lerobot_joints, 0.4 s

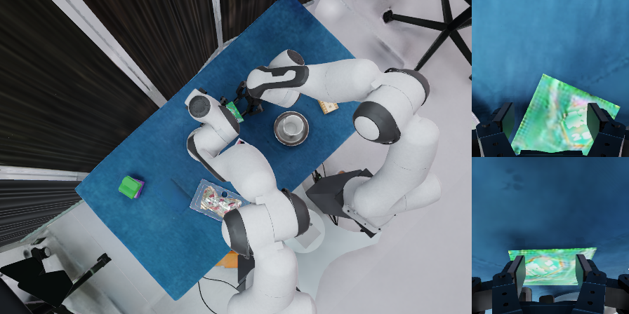R joints -29 34 33 -126 50 153 10, 555 -133 34, 12 61 -79, -98 20 1, 45. L joints -41 40 17 -104 -34 144 -55, 594 -47 32, 2 -18 -98, 16 -97 18, 62. Camera 312 105 1496, 8 -6 -99, -67 -74 0
{"right_j1.pos": -29.1, "right_j2.pos": 33.5, "right_j3.pos": 32.8, "right_j4.pos": -125.9, "right_j5.pos": 49.7, "right_j6.pos": 153.1, "right_j7.pos": 9.6, "right_grip.pos": 53, "left_j1.pos": -41.2, "left_j2.pos": 40.1, "left_j3.pos": 17.0, "left_j4.pos": -104.1, "left_j5.pos": -33.8, "left_j6.pos": 144.3, "left_j7.pos": -55.5, "left_grip.pos": 73}

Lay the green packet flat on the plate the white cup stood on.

{"right_j1.pos": -28.9, "right_j2.pos": 35.8, "right_j3.pos": 32.9, "right_j4.pos": -125.0, "right_j5.pos": 49.6, "right_j6.pos": 154.6, "right_j7.pos": 8.4, "right_grip.pos": 53, "left_j1.pos": -40.7, "left_j2.pos": 41.0, "left_j3.pos": 16.4, "left_j4.pos": -103.8, "left_j5.pos": -34.3, "left_j6.pos": 145.1, "left_j7.pos": -54.5, "left_grip.pos": 73}
